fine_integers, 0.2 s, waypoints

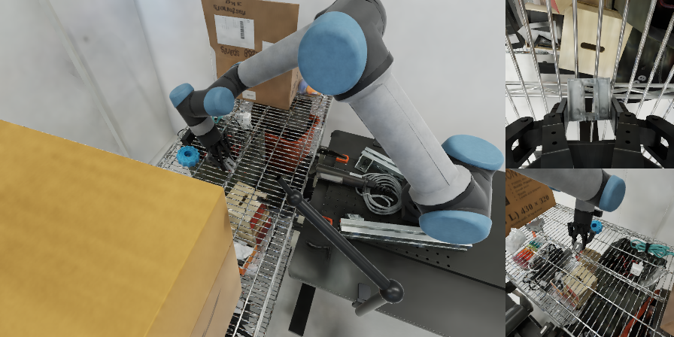R 634 -8 33, -42 0 -91, 0 -100 0, 39. Camera 325 573 770, 22 -61 -77, -95 -33 -1
63375,-845,3291,30660,-61,-6705,3858

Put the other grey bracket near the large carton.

64182,493,6691,30724,-209,-6578,0
